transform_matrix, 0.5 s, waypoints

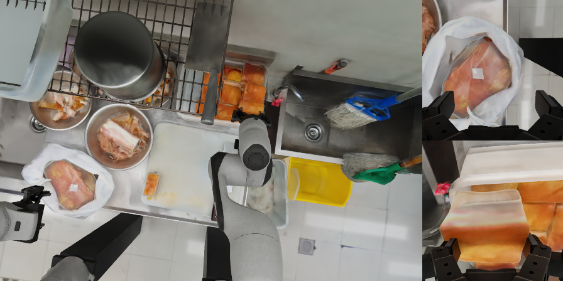R 741 -293 153, 51 -1 -86, 1 100 -1, 62. L 323 297 309, -4 -1 -100, -100 0 4, 85. Camera 562 -169 1118, 6 0 -100, 16 -99 1
right matrix: -0.859 0.011 0.513 0.741 0.007 1.000 -0.010 -0.293 -0.513 -0.005 -0.859 0.153; gripper: 0.062
left matrix: 0.005 -0.999 -0.040 0.323 -1.000 -0.004 -0.013 0.297 0.013 0.040 -0.999 0.309; gripper: 0.085

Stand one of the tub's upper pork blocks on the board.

right matrix: -0.868 0.014 0.497 0.723 0.011 1.000 -0.009 -0.294 -0.497 -0.002 -0.868 0.162; gripper: 0.063
